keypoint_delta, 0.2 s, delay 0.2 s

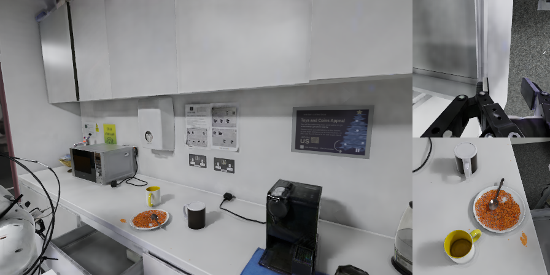R -814 613 889, 20 92 34, -52 39 -76, 46. Camera 552, 0 14 99, 100 2 0

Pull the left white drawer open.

R498477490493512483497500487
